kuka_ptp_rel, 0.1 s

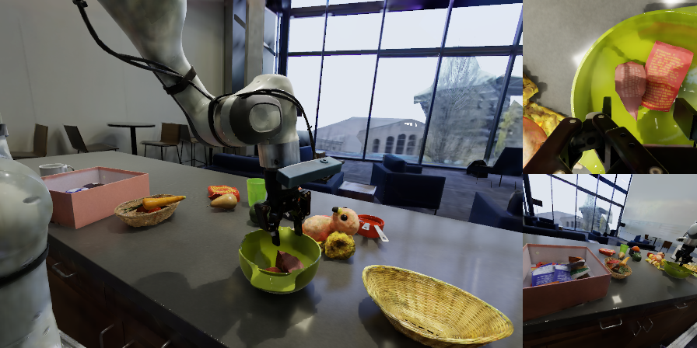R joints -10 -8 -25 -145 -15 143 -82, 382 -292 111, 4 -15 -99, -84 53 -12, 62. Camera -127 -444 382, 89 39 -23, 41 -91 4

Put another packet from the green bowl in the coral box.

PTP_REL {A1 0.02, A2 0.64, A3 -0.01, A4 -0.10, A5 -0.14, A6 0.77, A7 -0.09}
GRIP(61.7)
